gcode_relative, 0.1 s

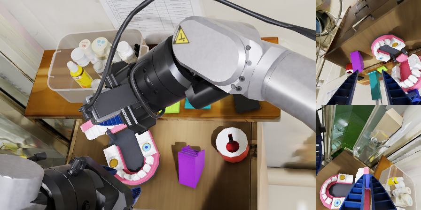R 402 121 154, -15 84 -52, 76 44 48, 10. L 298 64 117, 41 -10 -91, 47 87 12, 50. Camera 151 -195 717, 42 31 -85, 14 -95 -28

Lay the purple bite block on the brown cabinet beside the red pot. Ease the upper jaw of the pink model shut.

T1 G91 G1 X-6.4 Y-3.2 Z-3.7 A1.8 B-3.3 C0.1 S0.0
T2 G91 G1 X0.0 Y12.8 Z4.2 A2.0 B1.2 C-3.2 S51.1
